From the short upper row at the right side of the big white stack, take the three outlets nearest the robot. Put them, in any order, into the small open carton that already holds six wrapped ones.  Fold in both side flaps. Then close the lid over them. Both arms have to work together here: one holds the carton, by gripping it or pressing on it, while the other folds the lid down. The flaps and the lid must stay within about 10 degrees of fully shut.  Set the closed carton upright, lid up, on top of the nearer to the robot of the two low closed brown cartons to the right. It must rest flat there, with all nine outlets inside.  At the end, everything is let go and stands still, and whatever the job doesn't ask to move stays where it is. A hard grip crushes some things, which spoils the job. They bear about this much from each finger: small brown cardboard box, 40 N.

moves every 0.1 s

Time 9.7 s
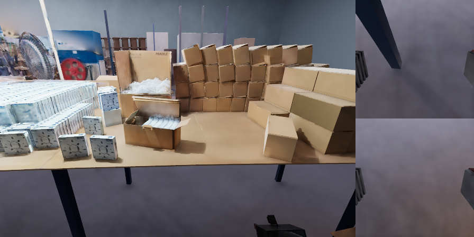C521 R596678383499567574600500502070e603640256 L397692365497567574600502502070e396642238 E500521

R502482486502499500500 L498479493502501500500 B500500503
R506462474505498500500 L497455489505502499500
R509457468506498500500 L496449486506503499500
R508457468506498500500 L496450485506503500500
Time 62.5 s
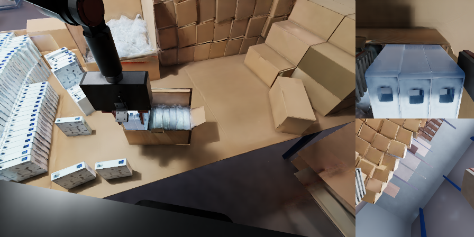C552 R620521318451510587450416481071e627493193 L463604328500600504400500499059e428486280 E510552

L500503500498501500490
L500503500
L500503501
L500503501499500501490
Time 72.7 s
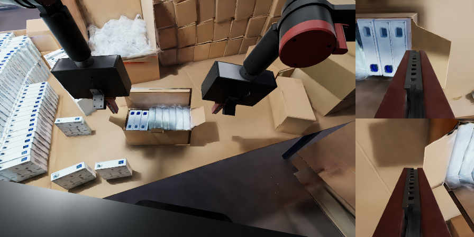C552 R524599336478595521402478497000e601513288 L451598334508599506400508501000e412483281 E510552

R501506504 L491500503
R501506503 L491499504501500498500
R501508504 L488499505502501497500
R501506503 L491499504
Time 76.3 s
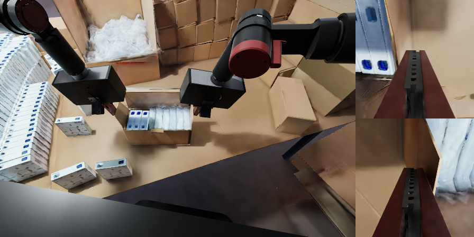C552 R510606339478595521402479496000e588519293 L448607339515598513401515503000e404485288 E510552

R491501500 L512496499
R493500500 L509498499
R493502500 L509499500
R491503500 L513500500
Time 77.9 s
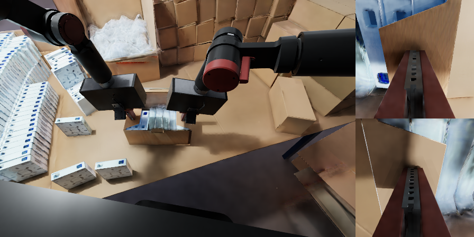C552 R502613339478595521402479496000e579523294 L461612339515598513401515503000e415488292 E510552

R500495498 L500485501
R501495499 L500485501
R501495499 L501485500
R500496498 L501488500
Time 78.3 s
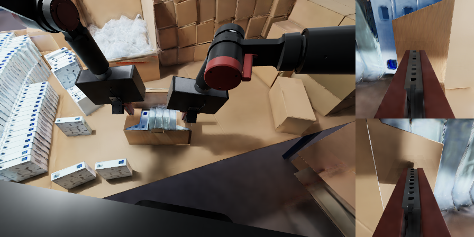C552 R502611339478595521402479496000e580522294 L461606339515598513401515503000e414486288 E510552

R500496498 L500488500
R501495498 L500486501
R501495499 L501486501
R501495499 L501487500
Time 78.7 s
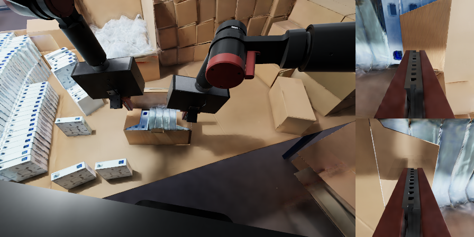C552 R502609338478595521402479496000e580521293 L461601339515598513401515503000e414485285 E510552

R501496499 L500488500
R500496499 L500489501
R500497499 L501491500
R500497499 L500492500
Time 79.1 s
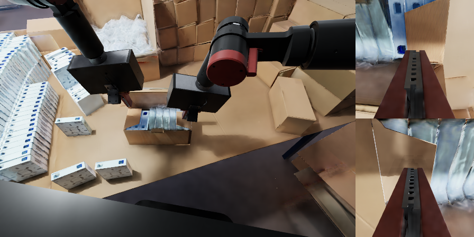C552 R502608337478595521402479496000e580520293 L461597339515598513401515503000e413484283 E510552

R501498499 L500493500
R501498499 L500493500
R500497499 L500493500
R500497499 L501494500
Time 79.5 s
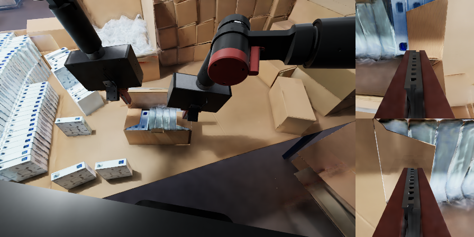C552 R502607337478595521402479496000e581520293 L461594339515598513401515503000e412483282 E510552

R500498499 L501495501
L500495500
R500498500 L500495500
R501498500 L500496500
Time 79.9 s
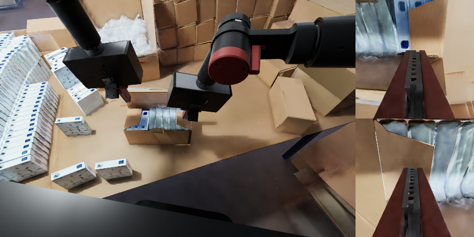C552 R502607337478595521402479496000e581519293 L461592340515598513401515503000e412483281 E510552

R500498499 L500496500
L500496500
R500498499 L500496500
L500496500
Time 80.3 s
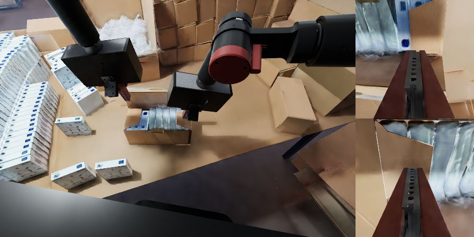C552 R502606336478595521402479496000e581519292 L461591340515598513401515503000e412482280 E510552

L501496500
R500498500 L501496500
R500498500 L500496500
R501498499 L500496500
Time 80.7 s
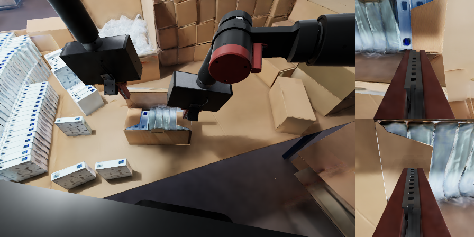C552 R502606336478595521402479496000e581519292 L461589340515598513401515503000e412482280 E510552

L500496500
hold
hold
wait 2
R496500498500500500540 L502500503499500499540
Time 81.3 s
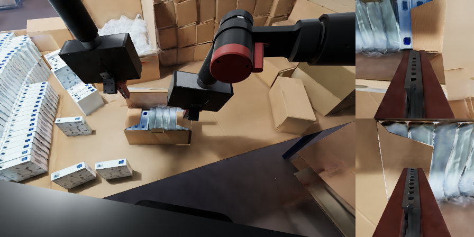C552 R503606336478595521402479496000e581518292 L461588340515598513401515503000e412482279 E510552

R494501496500501499540 L504500506498500499540
R493501494500501499540 L504500506497500500540
R494501495500500500540 L503500505498500500540
R494501495500500500538 L503500505498500500538
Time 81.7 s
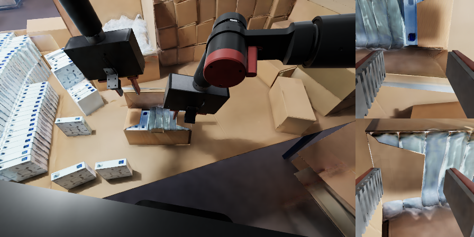C552 R500606334479596521402479498050e579518292 L463588342516598510401516503050e412484283 E510552

R493501495500500500526 L504500506498500500526
R492501494500500499514 L504501506497501500513
R494501495 L503500504
R494501495 L503500504498500500500
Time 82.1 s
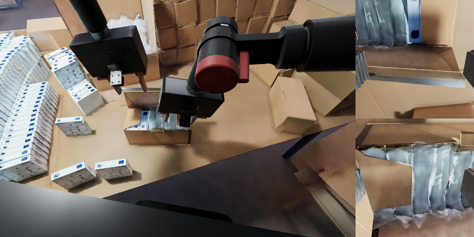C552 R497607332480596521402480498070e576518291 L464588345516598506401516503069e414486287 E510552

R494501495 L503500506498500500500
R493501494 L504501506497500500500
R494501496500501500500 L503500505
R494501496 L503500505498500500500
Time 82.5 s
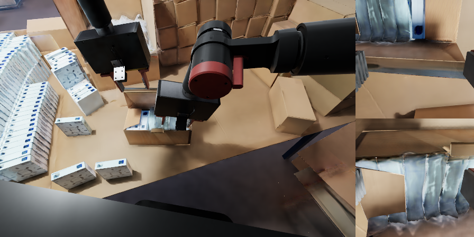C552 R495607329480596521402480499070e573518291 L466588347517599503401517502069e415488291 E510552

R493502494 L504500506497500500500
R492501494 L504501506
R494501495501500499500 L503501504498501500500
R494501495 L503500504498501499500
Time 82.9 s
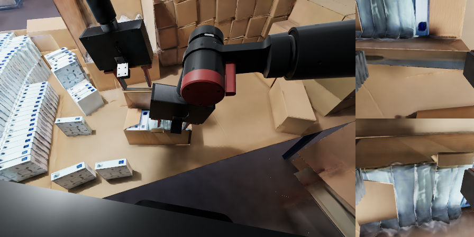C552 R492607328481596521402481499070e571518290 L467588349517599500401517502069e417490294 E510552

R493501495 L504500506497500499500
R493501495 L504500506
R494501495500501500500 L503500504498500500500
R494501495 L503500505497501500500
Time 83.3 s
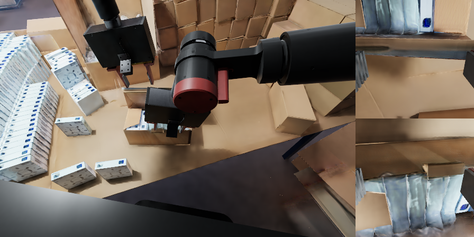C552 R490608325482596522402481500070e568518289 L469588352518598497402518501069e418492298 E510552

R493502495 L504501506
R493502495 L504501506497500500500
R495501496500500499500 L503500504
R495503497 L502503503
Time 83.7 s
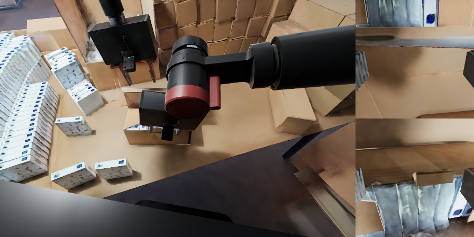C552 R487609323482596522402481500070e565518288 L470588354518598493402518501069e420496302 E510552

R494505497 L503504504498500500500
R494505497500501500500 L503503505
R494506498 L503505503
R494507499 L503507502
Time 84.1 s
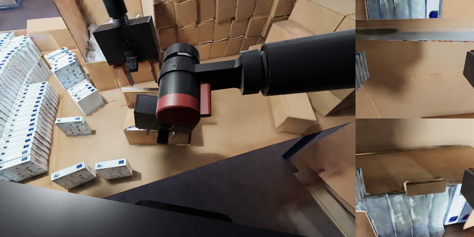C552 R484611322482596522402481501070e563519288 L471590355518598492402518500069e421498304 E510552

R495508499 L502507502499501500500
R497508500 L501507502
R497508501 L501507501
R497509501 L501507500
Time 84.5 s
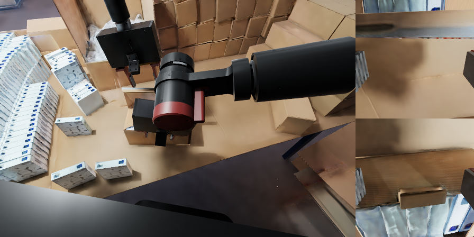C552 R483614323482596522402481501070e561521289 L472593356518598491402518501069e422499306 E510552

R498507500e499509505 L501506500
R498506501e500510505 L501506500
R498506501 L501506501
R498506501 L501505501
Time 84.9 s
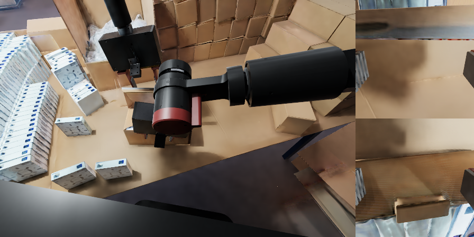C552 R482617323482596522402481501070e560524290 L472596356518598491402518501069e422500307 E510552

R498506501 L501505500
R498505501 L501505500
R499504502 L500503500
R500504502 L500502500
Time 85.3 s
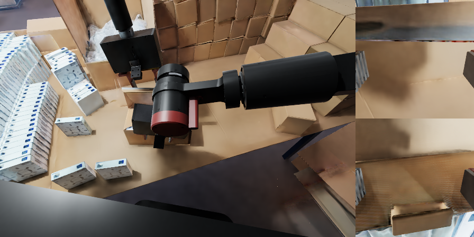C552 R482619324482596522402481501070e560526290 L472597356518598491402518501069e422501307 E510552

R500503502e501508505
R500502502e502509505 L500501499
R500503502
R500503502 L500501499
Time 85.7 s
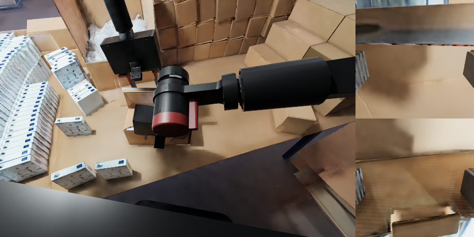C552 R482621325482596522402482501070e560528292 L472598356518598491402518501069e422501307 E510552

R500502502
R500502502 L500501500
R500502502 L500501500
R500502502 L500501499
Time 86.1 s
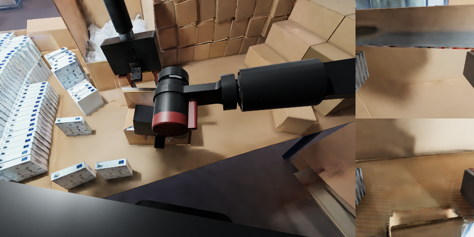C552 R481622325482596522402482501070e560530292 L472599356518598491402518501069e422501307 E510552

R500502502
R500502503e501508504 L500501500
R500502503e501509504 L500501500
R500503503 L500501499
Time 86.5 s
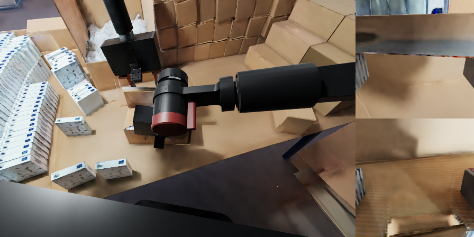C552 R481623325482596522402481501070e560532293 L472599356518598491402518501069e422501307 E510552

R500502502
hold
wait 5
L501499496
L502498493
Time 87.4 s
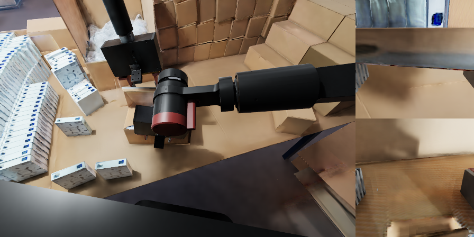C552 R481623326482596522402481501070e560532293 L473599354518598490402518501069e422500306 E510552

L502496492
L502497495
L502500495
L502501492
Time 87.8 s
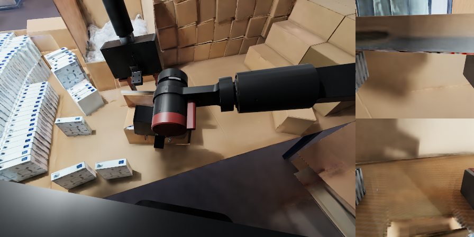C552 R481623326482596522402481501070e560532293 L473599352518598491402518501069e422499305 E510552

L502501491
L502500495
L502501495
L502503492498500500500
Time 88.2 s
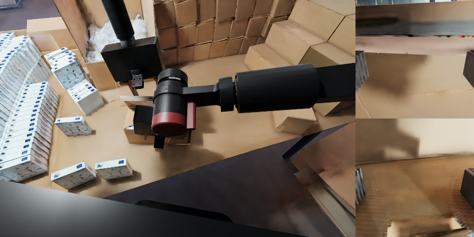C552 R481623326482596522402481501070e560532293 L474599349518598490402518501069e423498303 E510552

L503503491
L502502495
L502502495498500500500
L503504493
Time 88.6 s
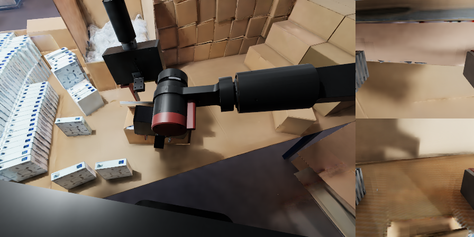C552 R481623326482596522402481501070e560532293 L475600346518598488402518501069e423498304 E510552

L503505492498500500500
L502503495
L502503496498500500500
L502504495
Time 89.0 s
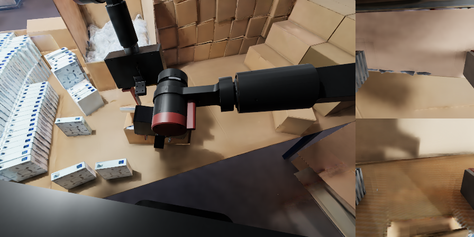C552 R481623326482596522402481501070e560532293 L476602344518597486402518501069e424499304 E510552

L502505495498500501500
L502505495498501500500
L502505496498501500500
L502504496
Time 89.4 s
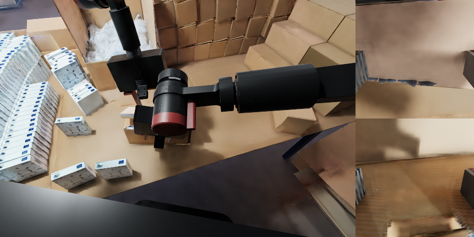C552 R481623326482596522402481501070e560532293 L477604342517597483402518501069e425500305 E510552

L502503497499500500500
L502503497
L502503498498500500500
L501503498
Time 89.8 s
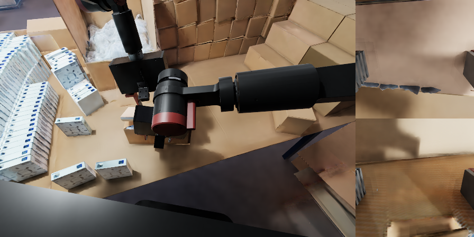C552 R481623326482596522402481501070e560532293 L478605341517597482402518501069e425501306 E510552

L501502498
L501502498
L501503498
L501503498499500500500
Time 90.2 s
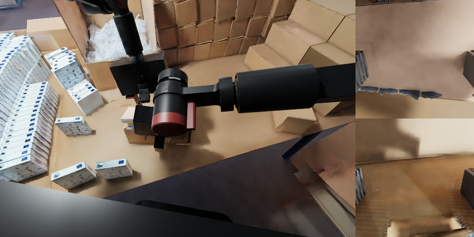C552 R481623326482596522402481501070e560532293 L478606340517597481402518501069e426501306 E510552

L501503499
L501503499498500500500
L501503498
L501503498
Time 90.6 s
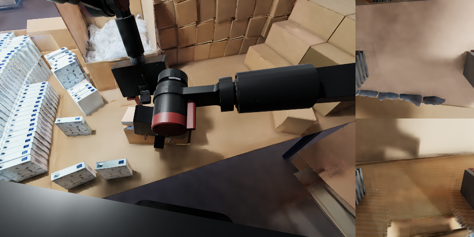C552 R481623326482596522402481501070e560532293 L479608340517596479402518501069e426502307 E510552

L501503499
L501502499
hold
hold
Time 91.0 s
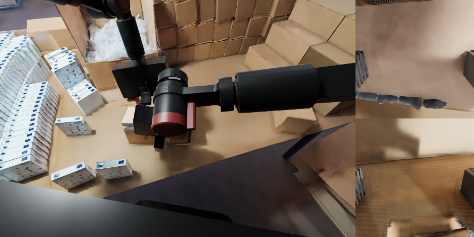C552 R481623326482596522402481501070e560532293 L479608340517596479402518501069e426503308 E510552

hold
hold
L500501499
L500503499499500500500
L500503499
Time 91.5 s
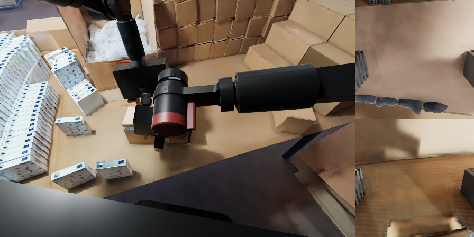C552 R481623326482596522402481501070e560532293 L479609339517596478402518500069e426503308 E510552

L500503499
L500503499
L500503499
L500503499
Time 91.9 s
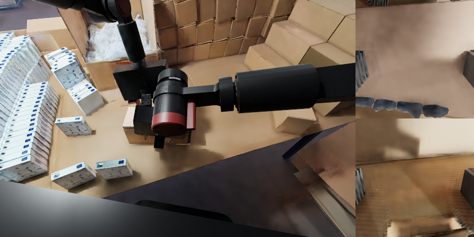C552 R481623326482596522402481501070e560532293 L479610339517596478402518500069e426504308 E510552

L500503499
L500500500
L500500500
L500500499
L499499500
L499498500
L500498500
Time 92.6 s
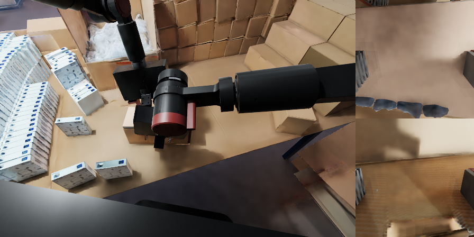C552 R481623326482596522402481501070e560532293 L479610339518596478402518500069e426504308 E510552

hold
L500496505
L500494510
L500496508
L500498508501500500500
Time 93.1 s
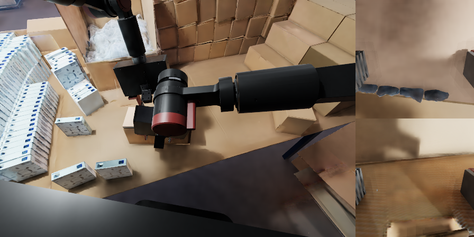C552 R481623326482596522402481501070e560532293 L480609342518596478402518500069e427504309 E510552

L501499512502499500500
L501500509
L500500509502500500500
Re502506503 L501500512503500500500
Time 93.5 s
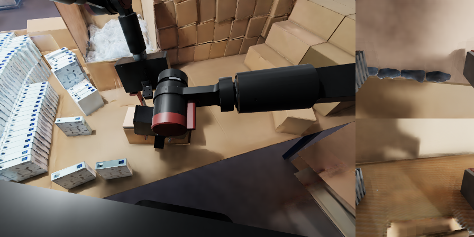C552 R481623326482596522402481501070e560532293 L480608347518597481402518500069e427506310 E510552

Re502506503 L501500509
L501500509502500500500
L501500513503500500500
L500501509
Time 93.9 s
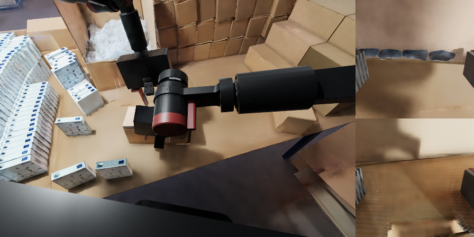C552 R481624326482596522402481501070e561534294 L480608351518597484402518500069e428507311 E510552

L500501509502499500500
L501501513503499500500
L501501509
L500504506
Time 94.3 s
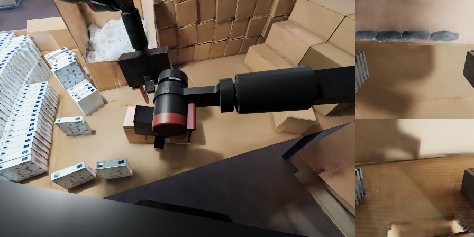C552 R481624326482596522402481501070e561534294 L481609355518598488402518500069e429508311 E510552

Re502506503 L500507507501500500500
Re502507503 L500511504
L500513501
L500508500
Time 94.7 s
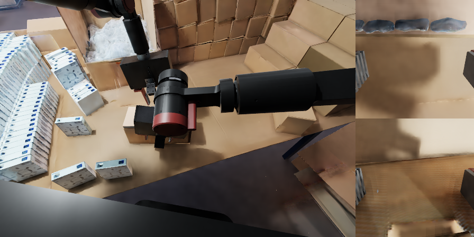C552 R481624326482596522402481501070e561535295 L481613357518598488402519500069e429510313 E510552

L500508500
L500510500
L500510500
L500509500
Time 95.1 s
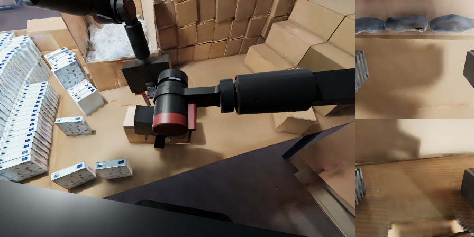C552 R481623326482596522402482501070e561535295 L481617357518598489402519500069e430512314 E510552

L500509499
L500508499
L500506500
Re501506502 L499506499
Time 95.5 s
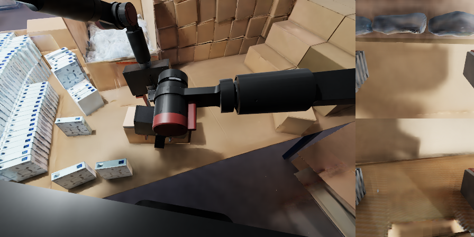C552 R481623326482596522402482501070e561536295 L481620357518598489402519500069e430513315 E510552

Re501506503 L499506498
L500505497
L500503498
L500501498
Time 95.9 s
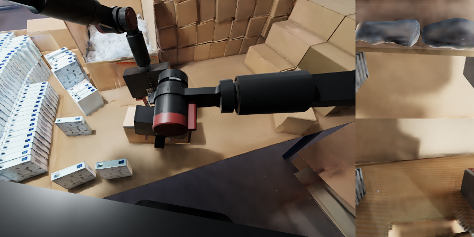C552 R481624326482596522402482501070e562537295 L481622356518598489402518500069e430513315 E510552

L500500497
L500500496
L500500496
L499499497
